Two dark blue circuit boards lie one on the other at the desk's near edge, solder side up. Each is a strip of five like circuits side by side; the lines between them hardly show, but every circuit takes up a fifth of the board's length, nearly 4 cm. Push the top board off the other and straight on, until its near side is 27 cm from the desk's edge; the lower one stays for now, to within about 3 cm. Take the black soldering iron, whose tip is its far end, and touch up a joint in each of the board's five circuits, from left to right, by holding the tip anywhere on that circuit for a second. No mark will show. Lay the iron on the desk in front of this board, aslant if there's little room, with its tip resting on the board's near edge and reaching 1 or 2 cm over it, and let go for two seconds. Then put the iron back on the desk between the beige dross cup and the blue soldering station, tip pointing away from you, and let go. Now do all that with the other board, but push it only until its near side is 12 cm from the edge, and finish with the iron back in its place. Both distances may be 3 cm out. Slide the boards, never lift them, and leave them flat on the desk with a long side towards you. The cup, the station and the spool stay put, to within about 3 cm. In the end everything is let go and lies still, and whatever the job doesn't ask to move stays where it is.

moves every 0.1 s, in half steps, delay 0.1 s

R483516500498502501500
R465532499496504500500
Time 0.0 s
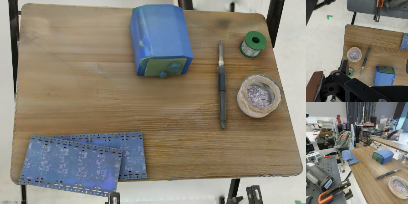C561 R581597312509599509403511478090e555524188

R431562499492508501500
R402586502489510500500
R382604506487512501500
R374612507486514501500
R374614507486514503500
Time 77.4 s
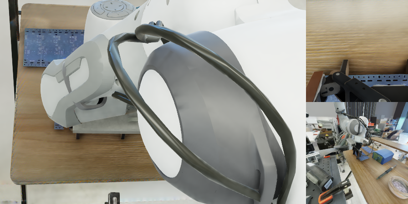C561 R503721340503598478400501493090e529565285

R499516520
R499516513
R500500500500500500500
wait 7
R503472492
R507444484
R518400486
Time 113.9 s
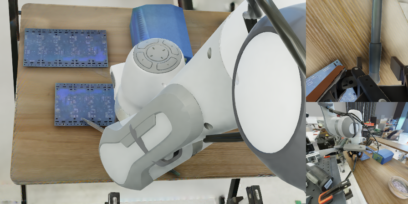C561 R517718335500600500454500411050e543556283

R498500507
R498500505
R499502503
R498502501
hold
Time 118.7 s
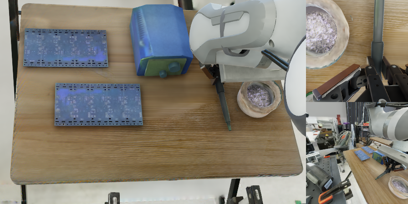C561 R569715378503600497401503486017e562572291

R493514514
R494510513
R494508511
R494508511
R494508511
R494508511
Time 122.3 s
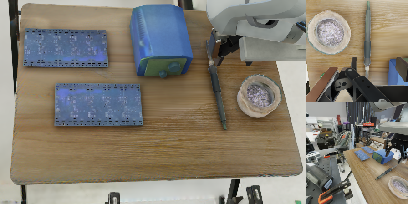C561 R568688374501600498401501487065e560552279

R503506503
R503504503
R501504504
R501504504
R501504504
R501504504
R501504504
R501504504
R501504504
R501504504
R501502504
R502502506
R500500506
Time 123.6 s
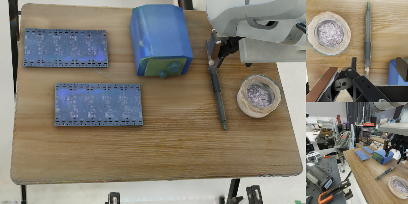C561 R569689373501600498401501487065e560552280

R500500506
R500500506
hold
hold
hold
hold
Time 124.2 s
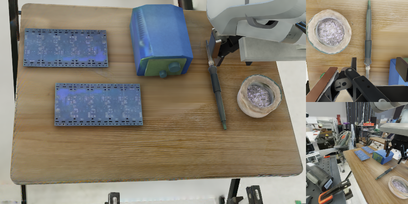C561 R569689374501600498401501487065e560552280

hold
hold
hold
hold
hold
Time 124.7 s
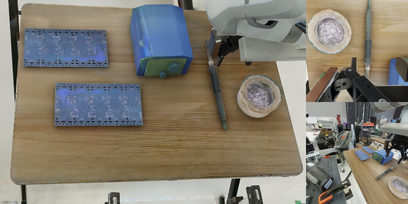C561 R569689374501600498401501487065e560552280

hold
hold
hold
hold
hold
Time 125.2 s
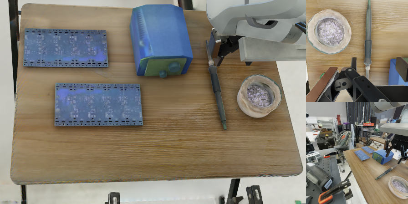C561 R569689374501600498401501487065e560552280

hold
hold
hold
hold
hold
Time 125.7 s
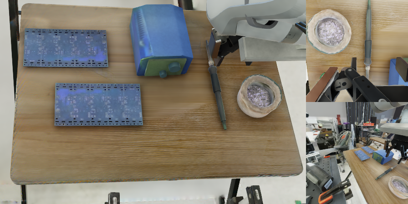C561 R569689374501600498401501487065e560552280

done
